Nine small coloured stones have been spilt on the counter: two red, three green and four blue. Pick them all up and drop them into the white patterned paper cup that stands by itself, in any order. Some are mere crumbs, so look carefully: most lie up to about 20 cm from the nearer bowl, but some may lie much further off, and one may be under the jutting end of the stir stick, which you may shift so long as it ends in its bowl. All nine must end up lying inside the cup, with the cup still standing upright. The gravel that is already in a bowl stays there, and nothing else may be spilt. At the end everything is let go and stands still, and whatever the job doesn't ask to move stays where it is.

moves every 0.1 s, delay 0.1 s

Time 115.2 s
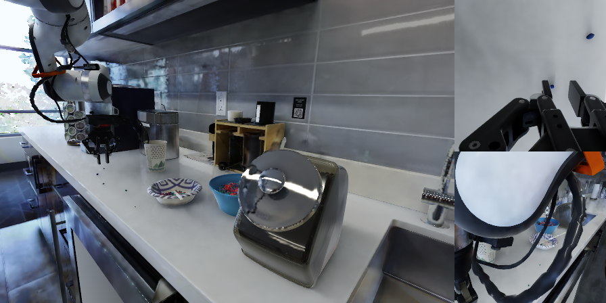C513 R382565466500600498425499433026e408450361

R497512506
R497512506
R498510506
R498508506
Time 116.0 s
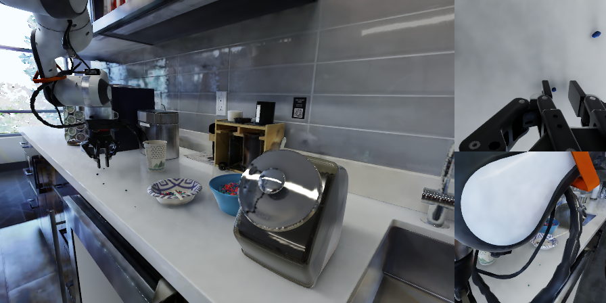C513 R381568467500600499425500433026e408452363

R499501503
R500500503
R500499502
R500499502
hold
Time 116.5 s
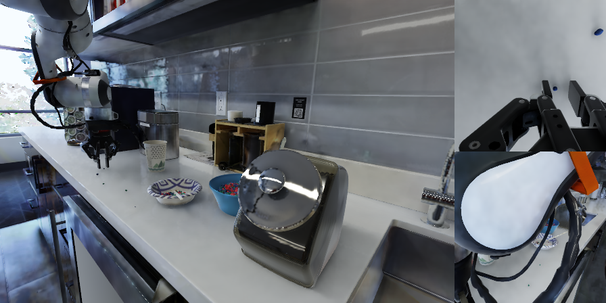C513 R381569467500600500425500434026e408452363

hold
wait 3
R500502500
R500504501
R500505501
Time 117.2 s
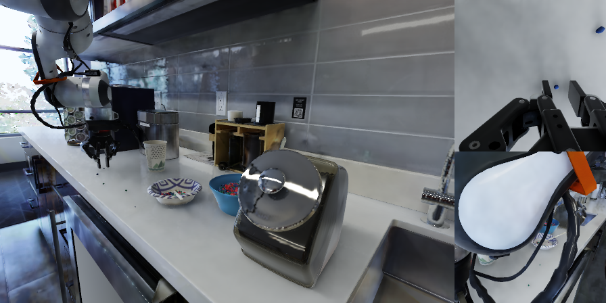C513 R381569468500600500425500434026e408452363

R501506501
R501506501
R500506501
R500506501
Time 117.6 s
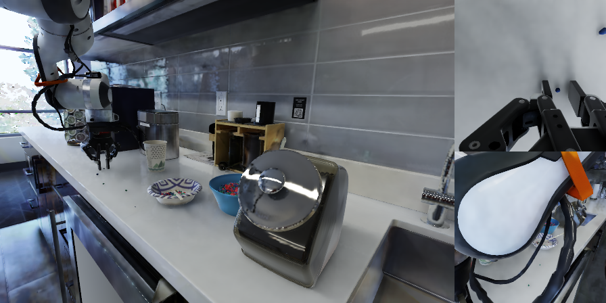C513 R381571468500600499425500434026e408453364

R500507501
R500509500
R500511500
R500512500
R500500500
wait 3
R500500500500500500473
R500500500500500500473
R500501500500500500476
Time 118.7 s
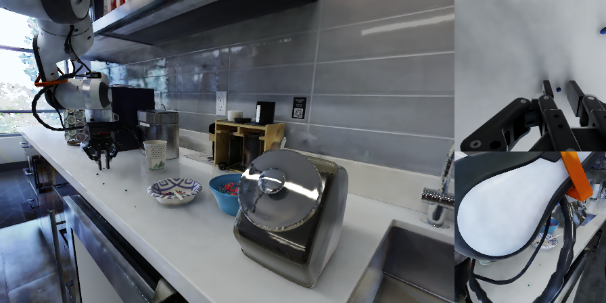C513 R381571468501600499425500433019e408453364

R499501499500500500486
R499501499500500500495
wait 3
R501487499
R503473499
R513455499
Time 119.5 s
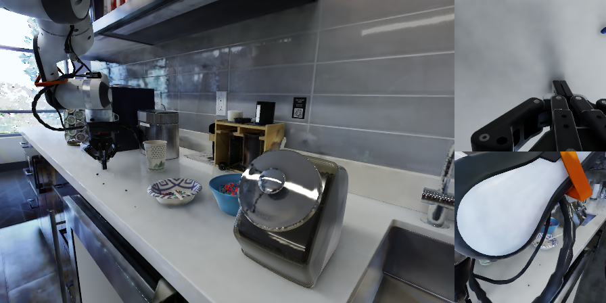C513 R381570469501600500425500434003e408453364

R523440497
R540434494
R552434492498499502496
R554446491497498502496
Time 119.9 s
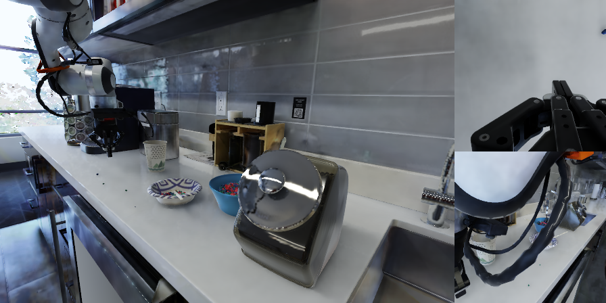C513 R388556471502600502424503435003e408449360

R550457491497498502496
R544466491497497502496
R529476491497497503496
R530479491497497503496
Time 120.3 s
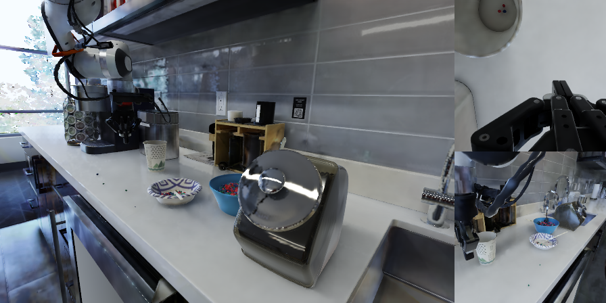C513 R403545471503600501424503435003e411445355

R533480492498497503496
R540479492498497502496
R534481492498498502496
R531484492498498503496
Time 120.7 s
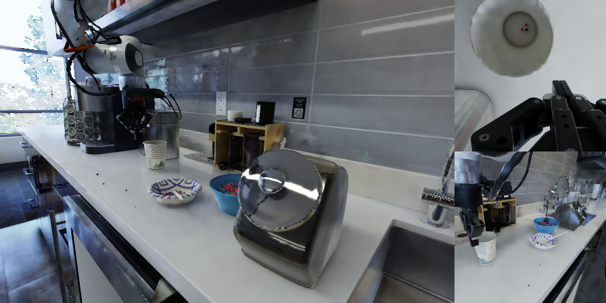C513 R414541471502600501424503435003e414445354

R527487492498497503496
R525490492497497503496
R522491492497497503496
R517492493498497503496
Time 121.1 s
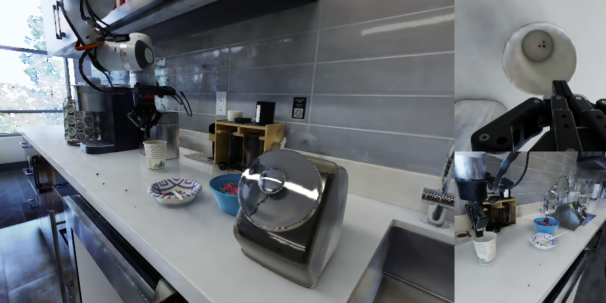C513 R424539471503600501424503435003e416445353

R512497495498497503496
R508500495498498503496
R505503495498498504496
R504504496498498504496
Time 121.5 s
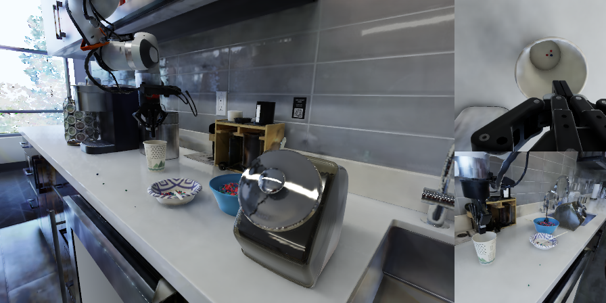C513 R429538470503600501424503435003e417445353

R505505497498497504496
R505506497499497503496
R504504498499497503496
R502501499500498503496
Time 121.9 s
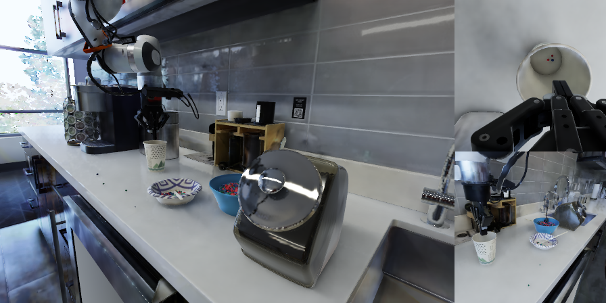C513 R431541469503600499424502435003e418446353

R501499499500498503496
R501498500500498503496
R501498500500498503496
R501498500500498503496
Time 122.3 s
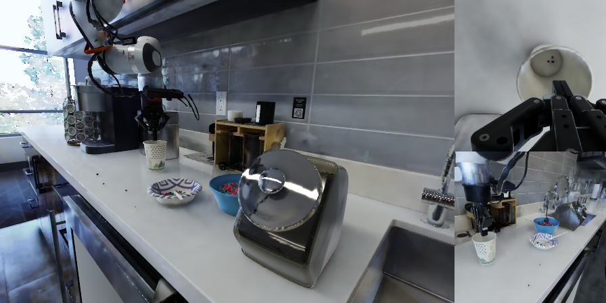C513 R431541469503600499424501435003e418446354

R500498500500498503496
hold
R498499500
R498499499
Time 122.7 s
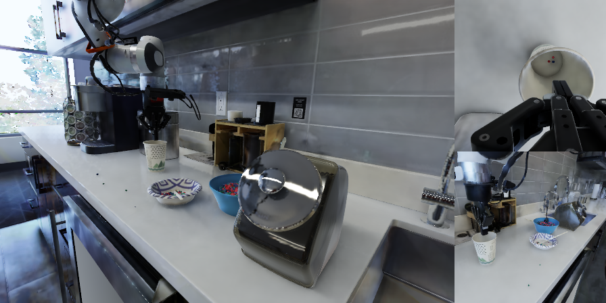C513 R432541469500600499425500434003e419446354

R498500499
hold
hold
hold
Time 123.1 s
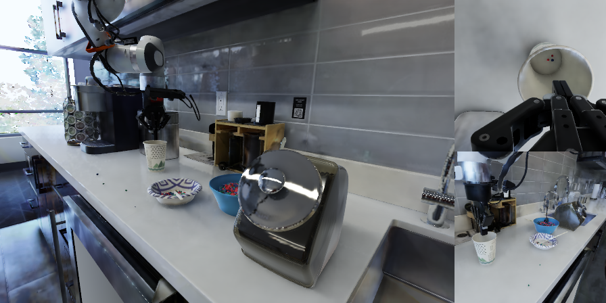C513 R431541469500600500425500433003e419446354

hold
hold
hold
hold
R500510500
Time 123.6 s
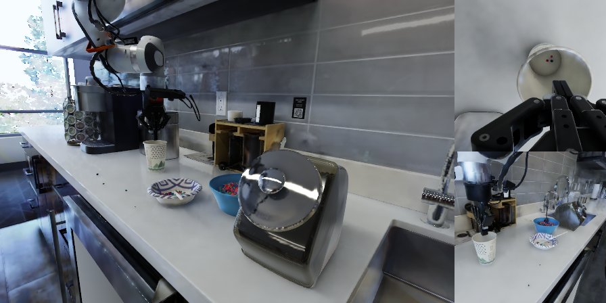C513 R431541469500600499425499433003e419446354

R500521500
R500524500
R500522501
R501515502502500499514
R502508502503500498509
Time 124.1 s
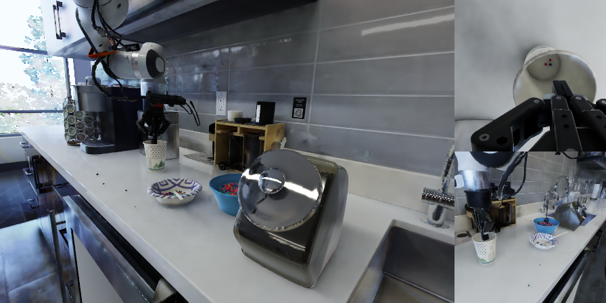C513 R431546468498600497425497434003e420448355

R502503501503500498522
R502501501503500498513
R501488499503500498512
R499474499503500498500
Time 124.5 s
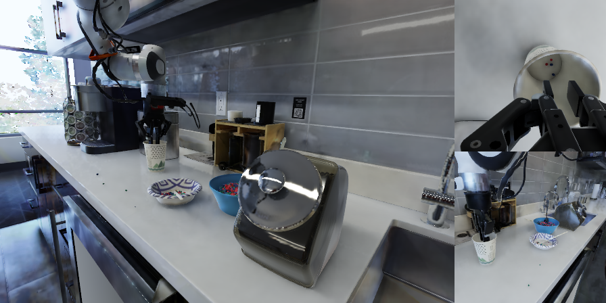C513 R431547469498600497425497434025e420448356

R493466495
R486461491
R477470485
R470480481
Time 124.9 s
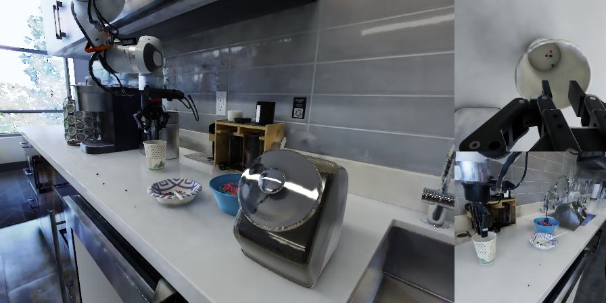C513 R430541470499600500426499433026e419446354

R463495476
R459505472498502498500
R457511470499503498500
R466509475500503498500
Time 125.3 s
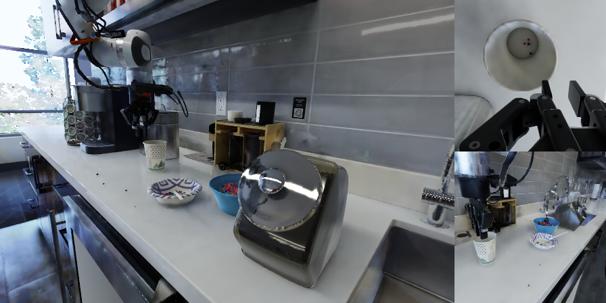C513 R420537467498600499427498431026e415443351

R468512477501503498500
R469515478502503499500
R465518477502503499500
R471515479502504499500
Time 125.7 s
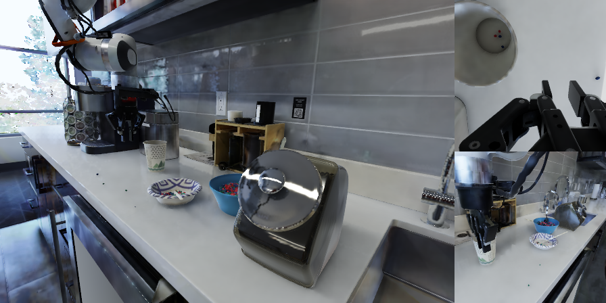C513 R407542461499600498427497431026e412441348

R471517479502504498500
R471519480502503498500
R468522479502503498500
R474518482502503498500
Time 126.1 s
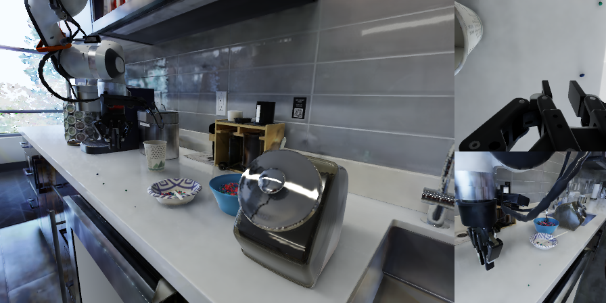C513 R397549457498600497427497432026e410440347

R477522483502503498500
R481524485503503498500
R482526486503503498500
R485524488502502497500
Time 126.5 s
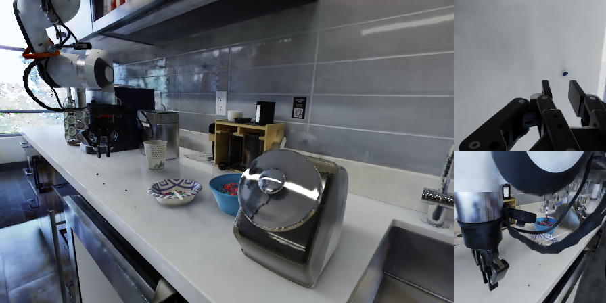C513 R389556453498600497427496432026e408440348

R490522492502502497500
R494520496502502497500
R497519498502502497500
R499517499502502497500
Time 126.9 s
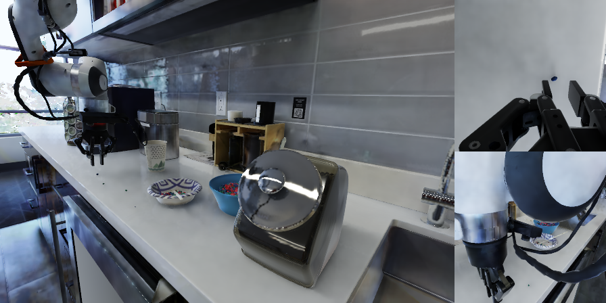C513 R385562450498600497426496432026e407440349

R499515499503502498500
R499513500503502498500
R500512499502501497500
R501511499502501497500
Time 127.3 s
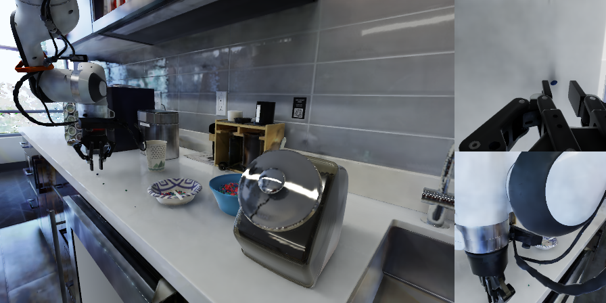C513 R384566450498600497426496433026e408442350

R501511500502502497500
R501509501502502497500
R502506501502502497500
R502504501503502497500
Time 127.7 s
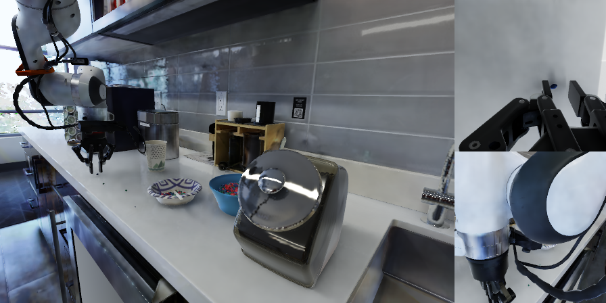C513 R384568449498600497426496432026e408442351

R502502501503502497500
R503502501502501497500
R503502500502501497500
R502502499502501498500
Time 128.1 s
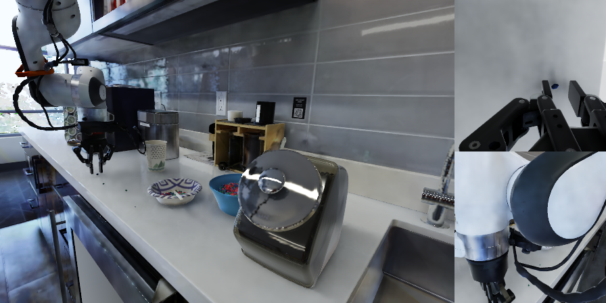C513 R384569450499600498426497433026e408442352

hold
R501500498
R502498499
R502497499
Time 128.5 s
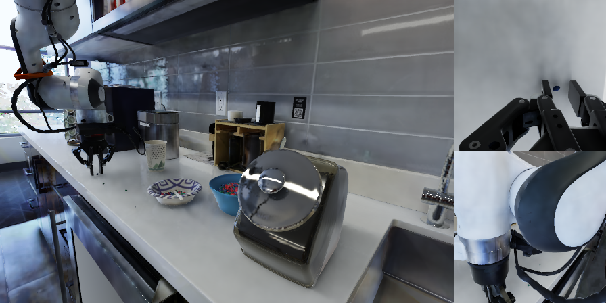C513 R384570450500600499425499433026e407442352

R501497499
R501497499
R500498499
hold
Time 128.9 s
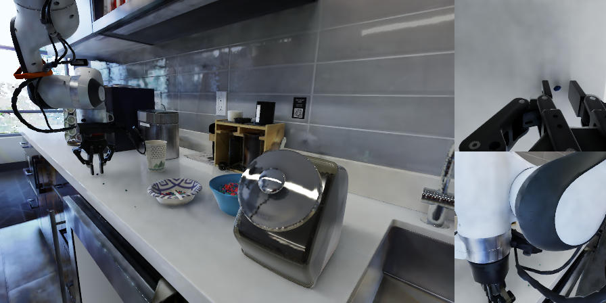C513 R384569450500600500425500433026e407442351

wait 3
R500502500
R500504501
R500505501
R500507502
R500508502
R499509503
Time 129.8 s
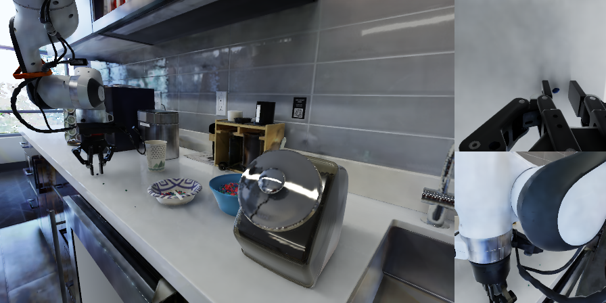C513 R385570449500600499425500433026e407442351

R499510503
R499511504
R498512505
R498512505
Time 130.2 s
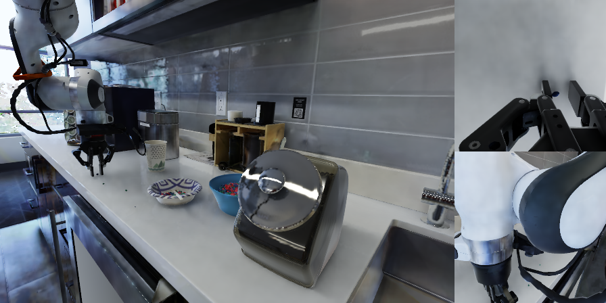C513 R385570449501600499426500433026e407442351

R498513505
R498514505
R500500500
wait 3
R500500500500500500473
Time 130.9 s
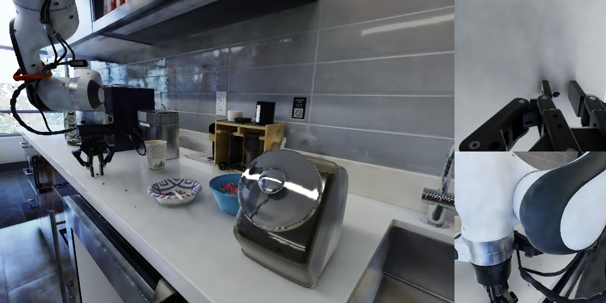C513 R385571449501600499426500433026e407442351

R500500500500500500473
R500501500500500500476
R500501500500500500486
R500501500500500500493
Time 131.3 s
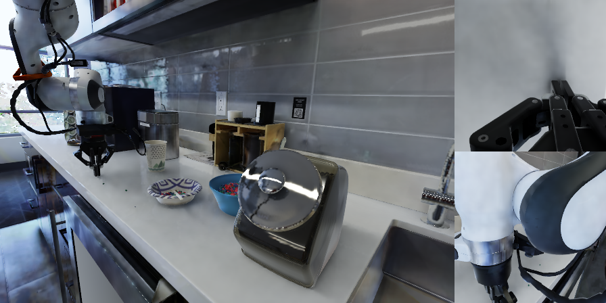C513 R385571449501600500426500433006e407442351

R500501500500500500493
R500501500500500500493
hold
R501488501
R502474501
R508460504
R514450505
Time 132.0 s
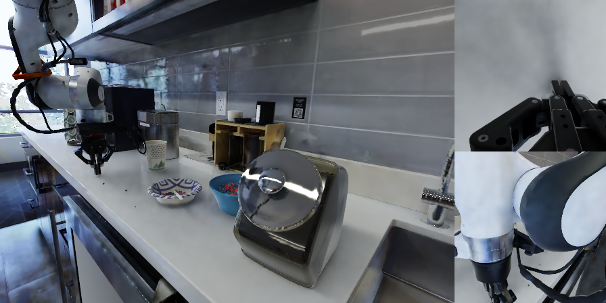C513 R385569449501600500426501433006e407442351

R528445511
R541445517498498502493
R550446522497498502493
R555448525497498503493
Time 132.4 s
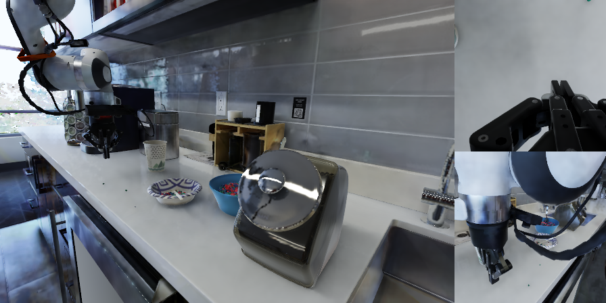C513 R395553453503600502424503435006e407438344

R550459524497498503493
R543469523497497503493
R537478522497497503493
R524487519497497504493
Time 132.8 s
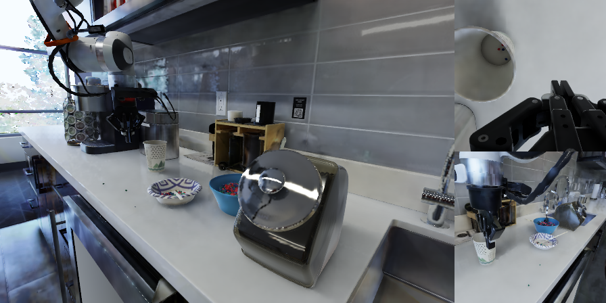C513 R413540458503600502424504435006e410438343

R524494521497497504493
R524499521497497504493
R524500521497497504493
R523501520497498503493
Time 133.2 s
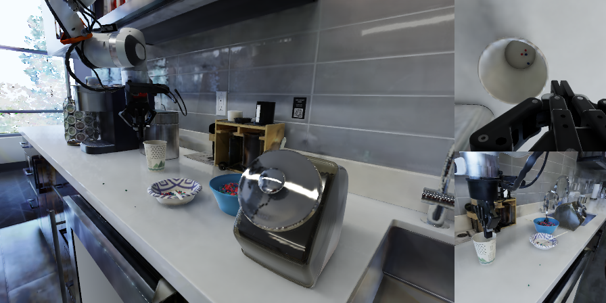C513 R422537463503600502424503435006e413439346

R519501518497498503493
R515501515497497503493
R511504512498497503493
R508506510498497502493
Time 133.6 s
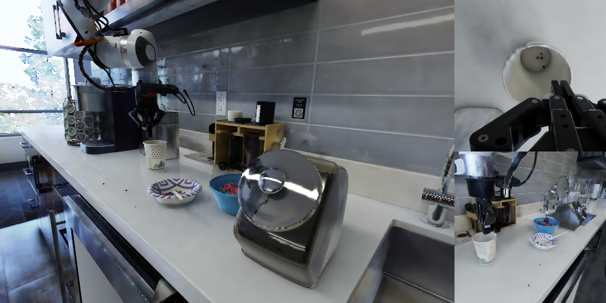C513 R428537466502600501424502435006e416442349

R507508509498497502493
R506508509498497502493
R507509509498497502493
R508509509498497502493
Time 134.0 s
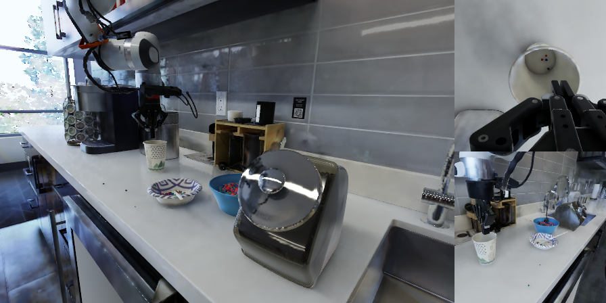C513 R429539467501600501424502435006e417443350

R506507509498497501493
R504505508498497501493
R503503507499497501493
R503502506499497501493
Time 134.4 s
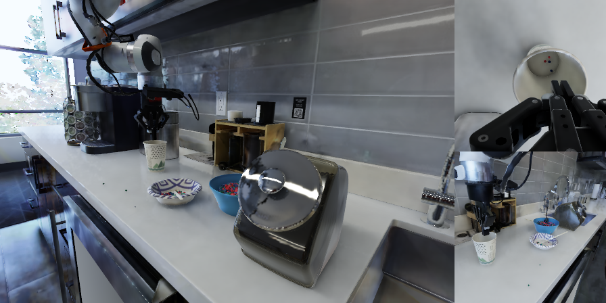C513 R431540468501600500424501435006e417444352

R502501506499497501493
R502501506
R502502505
R502502503
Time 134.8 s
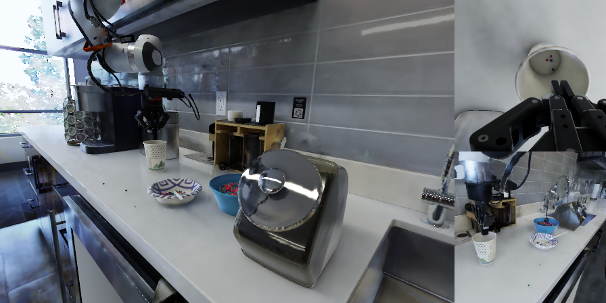C513 R431540469500600501425501434006e418445352

R501501501
hold
hold
hold
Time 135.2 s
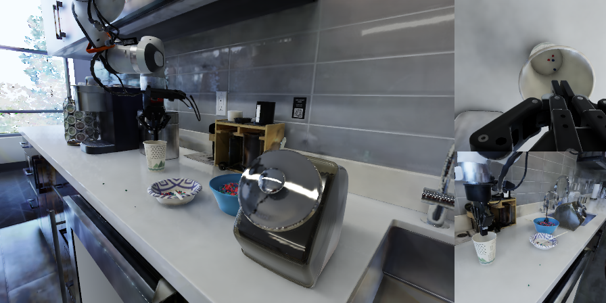C513 R431541469500600500426499433006e418446354

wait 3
R499510499
R499521498
R499523498
R499523499
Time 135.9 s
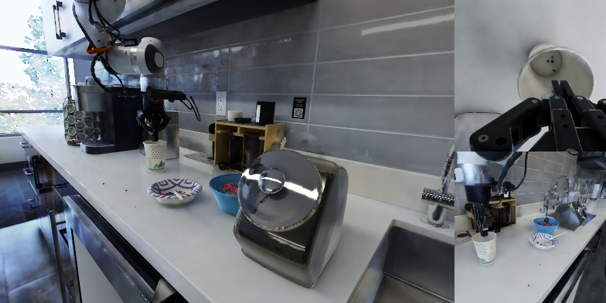C513 R431543469499600498426498433006e419446354

R500516501502501499514
R501510502502501499507
R501505502502501499520
R501503502502501499511
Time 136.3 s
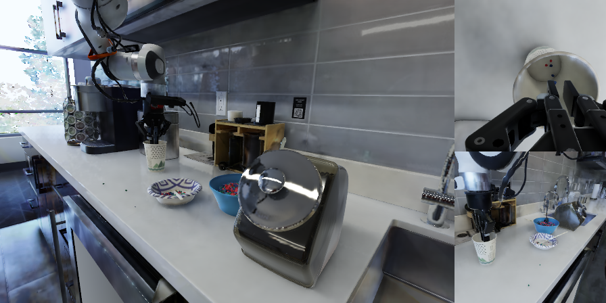C513 R431547468499600497426497433014e419448356

R500489501502501498511
R499475500502501498500
R495466493
R490462486
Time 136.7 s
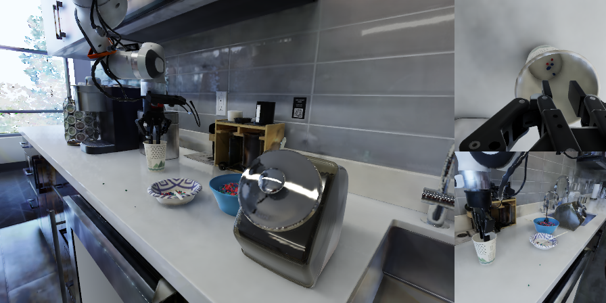C513 R431546469499600498426498433026e419447355

R482470475
R476482467
R471496458
R468506453
